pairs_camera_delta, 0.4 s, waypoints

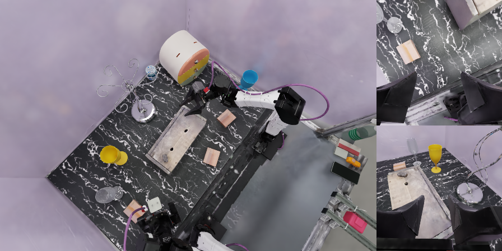R -19 -76 872, -89 43 -14, -45 -86 25, 49. L -116 355 767, -32 -36 88, 91 -38 18, 88. Camera 1056, 1 -28 -96

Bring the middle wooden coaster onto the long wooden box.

R: position x=+0 y=+0 z=+0 grip=+1 | L: position x=+133 y=-99 z=+44 rotation rx=-1.2 ry=+7.6 rz=+12.6 grip=+1
